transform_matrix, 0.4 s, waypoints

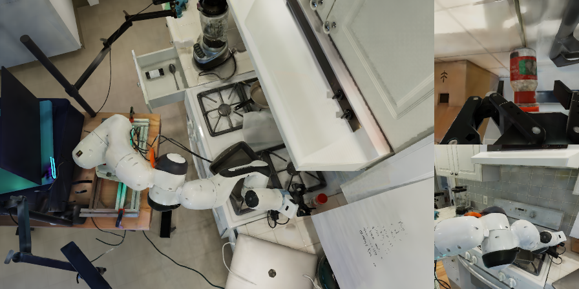R 875 -174 67, 85 9 -52, -11 99 1, 68. Camera 457 -399 1404, -1 34 -94, 100 2 0
matrix: -0.519 -0.106 0.848 0.875 -0.049 0.994 0.094 -0.174 -0.853 0.007 -0.521 0.067; gripper: 0.068

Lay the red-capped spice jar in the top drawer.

matrix: -0.514 -0.108 0.851 0.907 -0.050 0.994 0.096 -0.174 -0.856 0.006 -0.517 0.048
